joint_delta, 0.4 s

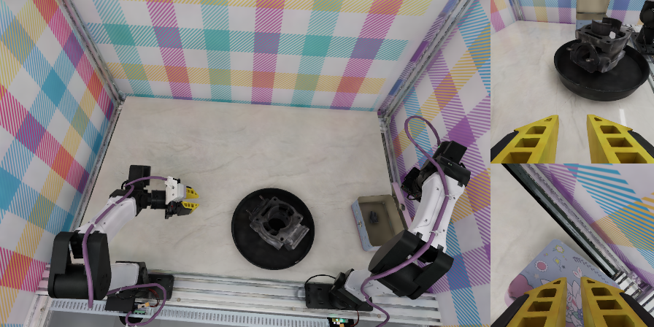R joints -33 90 83 -64 6 8, 285 -513 190, 21 -28 -94, -68 -73 6, 11. L joints 1 77 35 -22 68 63, 243 152 132, 16 -92 -35, -99 -17 1, 24. Camera -90 -10 1000, 48 1 -88, 5 -100 1

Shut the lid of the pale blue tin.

R558436409552496578500 L500500500500500500501
